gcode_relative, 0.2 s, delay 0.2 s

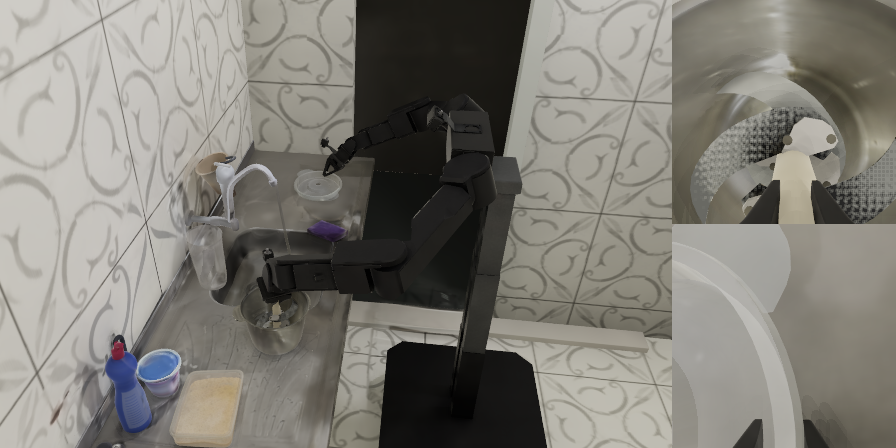R 495 -529 28, 63 15 -76, -18 -92 -34, 15. L 490 388 148, 20 -32 -93, -86 -51 -1, 12. Camera 161 1562 1226, 11 -82 -56, -99 -14 0

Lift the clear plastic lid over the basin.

T1 G91 G1 X0.5 Y0.3 Z0.5 A0.0 B0.0 C0.0 S0.0
T2 G91 G1 X0.5 Y-0.5 Z-4.6 A0.0 B0.0 C0.0 S0.0
